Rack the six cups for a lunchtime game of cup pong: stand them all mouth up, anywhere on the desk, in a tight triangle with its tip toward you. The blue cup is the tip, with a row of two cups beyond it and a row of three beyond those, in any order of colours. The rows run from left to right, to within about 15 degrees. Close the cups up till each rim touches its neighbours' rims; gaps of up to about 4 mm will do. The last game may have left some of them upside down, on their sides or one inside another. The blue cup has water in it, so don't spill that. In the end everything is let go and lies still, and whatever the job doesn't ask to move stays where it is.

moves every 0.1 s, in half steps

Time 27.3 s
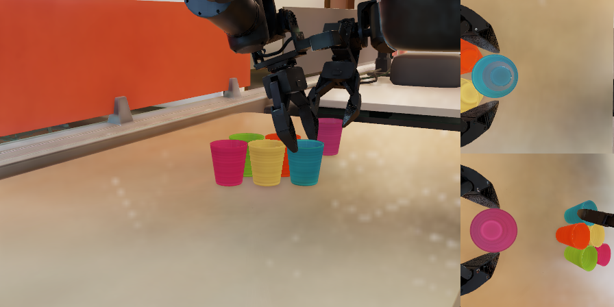C513 R557563582471583452414500552075e644483571 L536563521529594482448500415084e494478453

R479478490500496500491 L491470493
R464474480500492500491 L480458482
R435472463500486502490 L465444468502498500508
R416474451500482502490 L458436460502498500508
R394480435500476502490 L456442457500500502506
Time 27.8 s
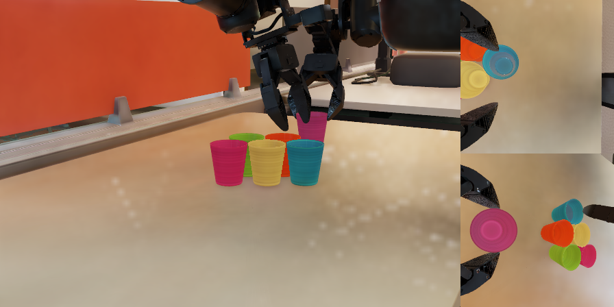C513 R546558575476583449410501544075e637485573 L531552514530594482448500415089e488475446

R380484430500474504490 L458452458
R384492430500478504490 L469468467
R398500437500480502490 L476480477e478466476
R423506450500484502490 L489490489e485468490
R440508460500488502490 L489498493
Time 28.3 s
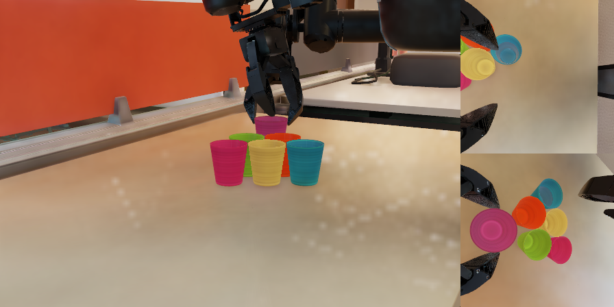C513 R521558558485582445403500526075e613495571 L525545508529594482448500415092e483468439

R468508477500494500490e465494507 L496500496
R483508486e483488512
R498506502
Le496488500
R498498504 Le496488500
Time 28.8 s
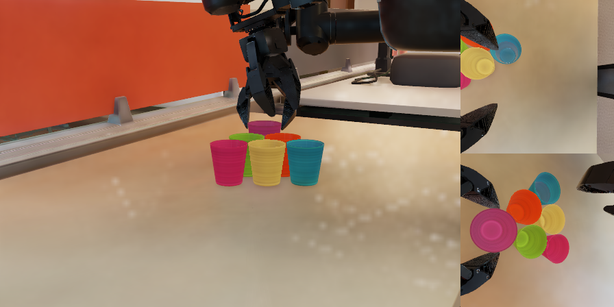C513 R517560554487582445403500523075e608494572 L525545507529594482448500415092e482467439

R498498504
R496498504
hold
hold
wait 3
R501506494
